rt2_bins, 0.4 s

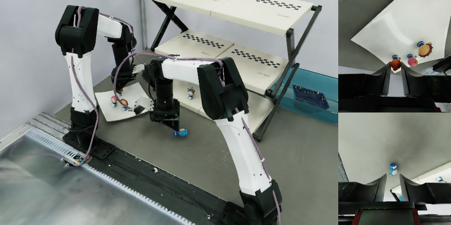R 203 66 57, 1 0 -100, 88 48 0, 41. L 279 379 60, -2 -12 -99, -88 -47 7, 29. Camera -395 -261 700, 65 38 -65, 51 -86 0

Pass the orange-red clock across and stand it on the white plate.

0 127 128 114 127 130 128 131 127 128 122 133 128 130 220
